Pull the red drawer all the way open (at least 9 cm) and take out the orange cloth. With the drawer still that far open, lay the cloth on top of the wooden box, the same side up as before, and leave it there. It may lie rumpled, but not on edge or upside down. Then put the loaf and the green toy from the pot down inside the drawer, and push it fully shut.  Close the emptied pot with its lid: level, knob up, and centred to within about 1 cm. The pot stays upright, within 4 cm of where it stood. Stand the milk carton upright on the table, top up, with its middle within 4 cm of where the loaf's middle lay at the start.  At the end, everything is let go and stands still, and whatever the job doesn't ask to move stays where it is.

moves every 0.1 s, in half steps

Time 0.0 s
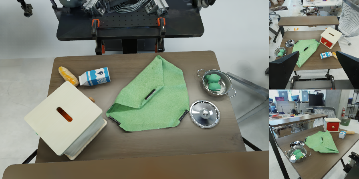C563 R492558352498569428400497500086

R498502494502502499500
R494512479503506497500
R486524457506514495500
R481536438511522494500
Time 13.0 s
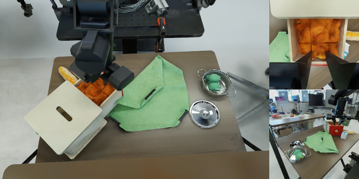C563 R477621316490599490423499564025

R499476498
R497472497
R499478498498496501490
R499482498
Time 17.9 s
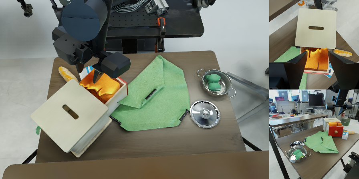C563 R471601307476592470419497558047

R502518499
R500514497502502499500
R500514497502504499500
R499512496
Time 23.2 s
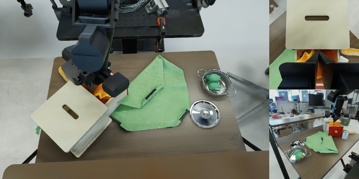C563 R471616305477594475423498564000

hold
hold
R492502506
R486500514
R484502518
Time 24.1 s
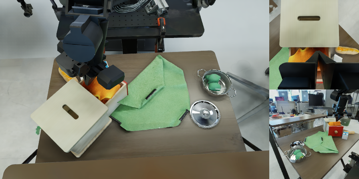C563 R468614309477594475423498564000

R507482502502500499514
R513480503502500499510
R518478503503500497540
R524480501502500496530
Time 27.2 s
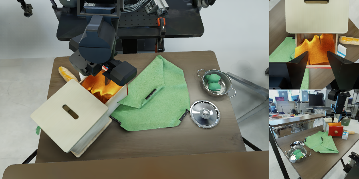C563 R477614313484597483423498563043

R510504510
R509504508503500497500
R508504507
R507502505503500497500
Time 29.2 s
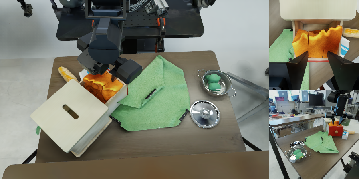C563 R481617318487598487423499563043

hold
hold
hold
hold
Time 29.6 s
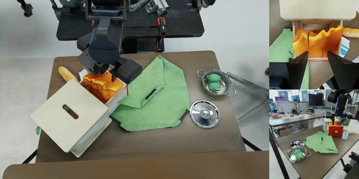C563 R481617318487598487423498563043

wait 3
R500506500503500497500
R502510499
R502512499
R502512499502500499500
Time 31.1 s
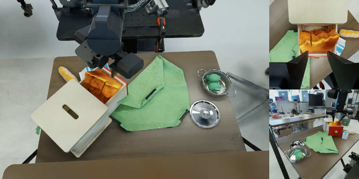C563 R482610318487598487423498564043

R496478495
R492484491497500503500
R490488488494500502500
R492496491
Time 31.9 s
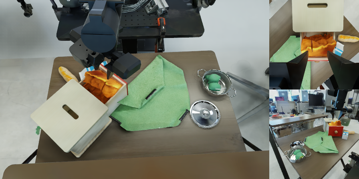C563 R479607314484597483423499564043

R492498491
R494500489498500501500
R494500492
R494500492497500503500
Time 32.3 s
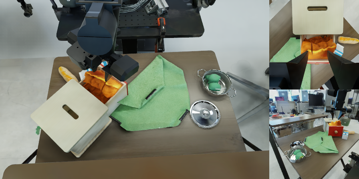C563 R478607313484597482423499564043

R494500492
R494500492
R494498489
R492498491497500503500
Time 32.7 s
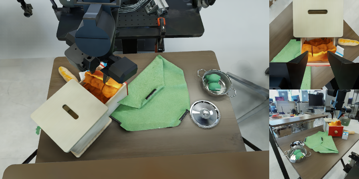C563 R477607311483597481423499564043

R492498491
R495502494
R498498494
hold
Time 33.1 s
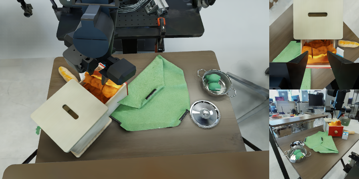C563 R476607310482596480423499564043

hold
hold
R496504498
R495510497
R494514499
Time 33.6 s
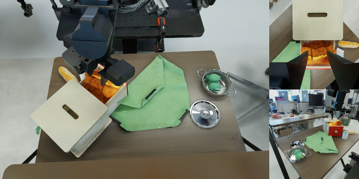C563 R476607310482596480423499564043

R496512498
R496510498
R496508498
R497506500
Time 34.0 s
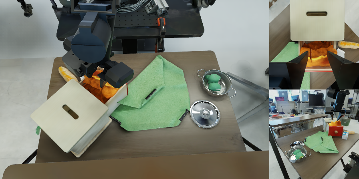C563 R475610309482596480423499564043

R498506501
R501506502
R503510503
R501508504502500499500
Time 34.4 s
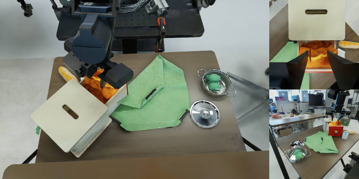C563 R475611310482596480423499564043

R501508504
R504504505502500499500
R505506506503500497500
R505502506
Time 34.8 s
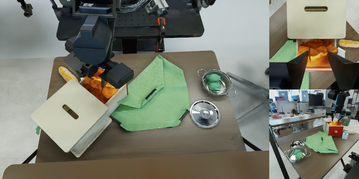C563 R475612311483597482423498564043

R505502506503500497500
R504502505
hold
hold
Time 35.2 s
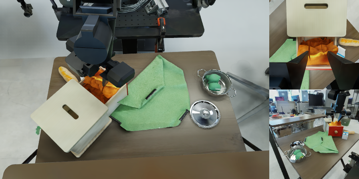C563 R476612312484597483423498563043

hold
hold
hold
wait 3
R500500500500500500460
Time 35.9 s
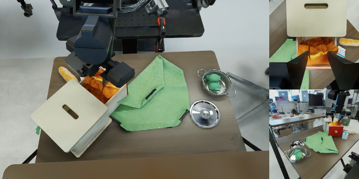C563 R476612312484597483423498564036

R502500499500500500460
R500500500500500500471
R500500500500500500491
R500502503500500500495
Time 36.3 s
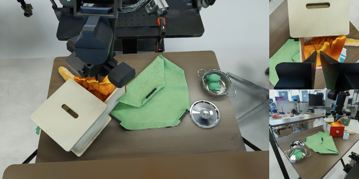C563 R476612312484597483423499563005

R500500500500500500495
R500500500500500500495
R500500500
R500504503
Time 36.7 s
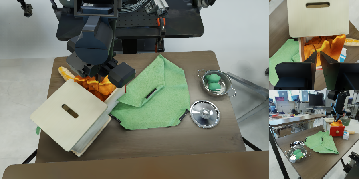C563 R476613312484597483423499563005

hold
hold
hold
R500500500502500499514
R500500500502500499513
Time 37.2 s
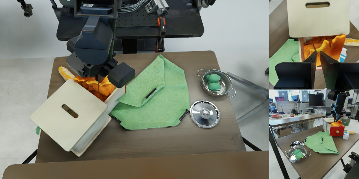C563 R476613312484597483423499564013

R502498499500500500511
hold
hold
hold
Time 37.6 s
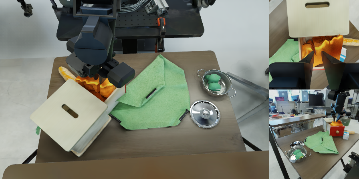C563 R476613312484597483423499564017

hold
hold
R498488501498498501500
R498478504498494504500
R498478504498494504500
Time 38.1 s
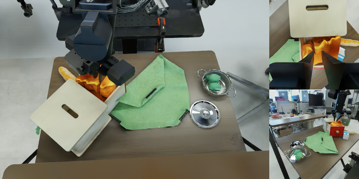C563 R476610312483597482422498562017

R493480498495494504500
R487482493494496505500
R483488488492496506492
R480494488492498506492
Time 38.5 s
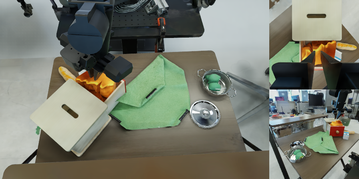C563 R473607310481595477420498560008

R481500489495500504500
R487500490497500503500
R488502492
R492508493497500503500
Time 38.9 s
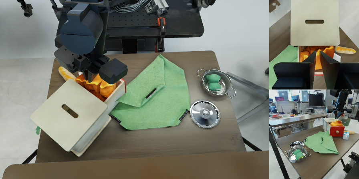C563 R470608309479594475420498560008

R492510493
R495508497
R499504498
R500508500
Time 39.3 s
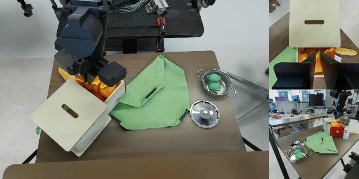C563 R469609308478594474420498560008

R500510500
R500510500
R500508500
R500508500502500499500
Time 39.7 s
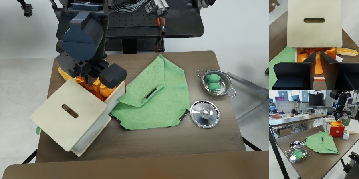C563 R469611308478594474420498560008

R501506502503500497500
R501508502
R503510503
R501510502503500497500
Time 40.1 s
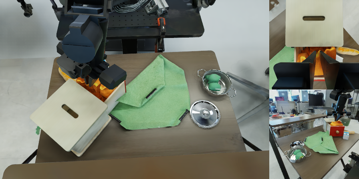C563 R470613309479595476420498560008

R501508502
R501506502
R503508503502500499500
R501506502
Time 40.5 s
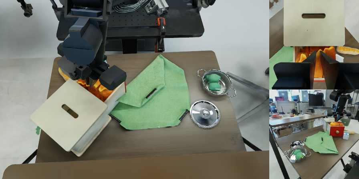C563 R470614309480595477420498560008

hold
hold
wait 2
R505502506502500499500
R511504514503498497500
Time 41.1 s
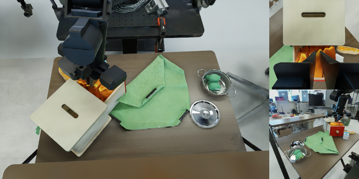C563 R470615310481596478420498560008

R508504509
R504492505
R503480503
R507476505500500500523
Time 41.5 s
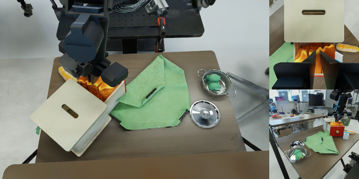C563 R471613311482596479420498560014

R506476508502500499523
R512478511502502499540
R514480514502502499540
R513486513502500499540
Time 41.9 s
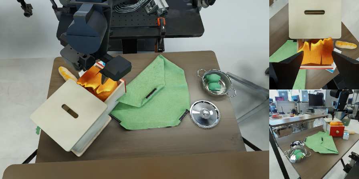C563 R474608313482596480420498560073

R507494505502500499520
R503500500502500499505
hold
hold
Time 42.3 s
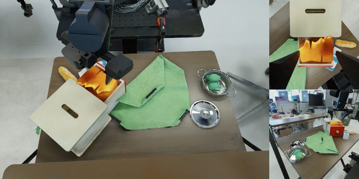C563 R474608313483597480420498560084

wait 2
R500500503501494502500
R500502500503486500500
R501504502506478501500
R500502500507472502500
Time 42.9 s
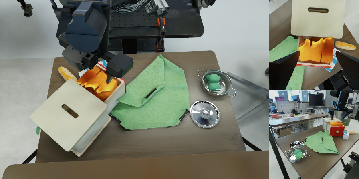C563 R474608314484597481415497553084

R501502502507468502500
R501502502507462502500
R501502502507458502500
R501504502508454501500
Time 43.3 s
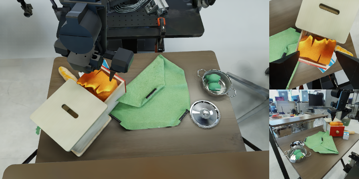C563 R474609314489598482404494526084

R503504503507450502500
R503502503507448502500
R503504503506448501500
R501500502503446500500
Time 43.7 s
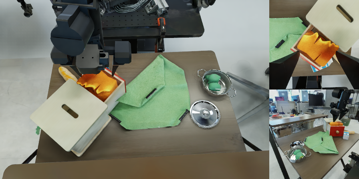C563 R475610314495599484401494490084

R503502503503446500500
R504502502501446502500
R504500502500448500500
R504500502498448501500
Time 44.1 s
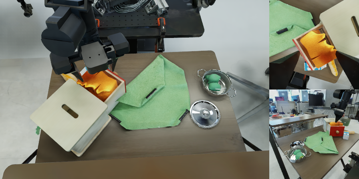C563 R475610315502599484411494455084

R503500503497452500500
R501500502497456500500
R501500502497460500500
R503498500497464500500
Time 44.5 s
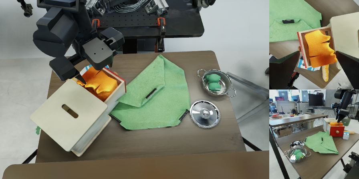C563 R475610315507598483426494433084

R501500502497470500500
R500498500497476500500
R501500502497482500500
R503500500497490500500
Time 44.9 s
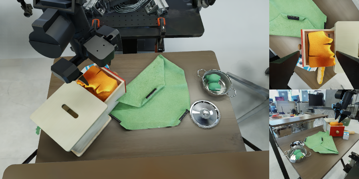C563 R476610315511598483440493421084

R501500502
hold
hold
hold
hold
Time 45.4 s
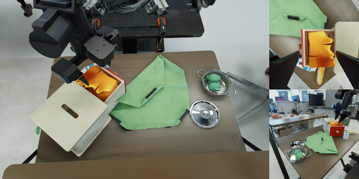C563 R476610315511598482440493420084

R500502497499498498480
R501504494497498497480
R501504492497500497490
R501508492497500497509
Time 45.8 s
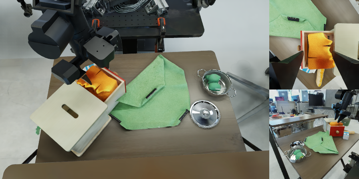C563 R476611314513597481440493420066

R499508493
R501506494497500497500
R502504493496500495500
R502504496
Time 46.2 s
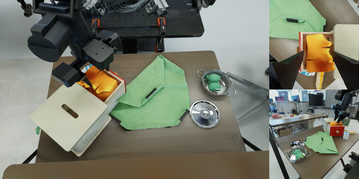C563 R477612313516597479440493420065

hold
hold
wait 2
R500504497501500502500
R502508496
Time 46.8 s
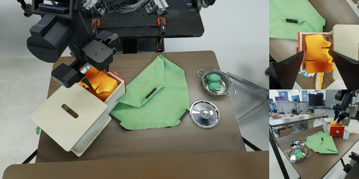C563 R476612312516597479440493420065

R502510496503500503500
R502508499
R500506500
R500506500
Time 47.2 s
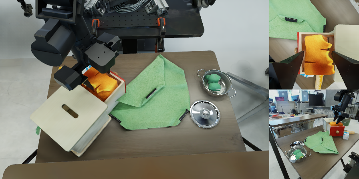C563 R477614312514597480441493420065

R500510500501500502500
R500508500
R500508500
R500510500
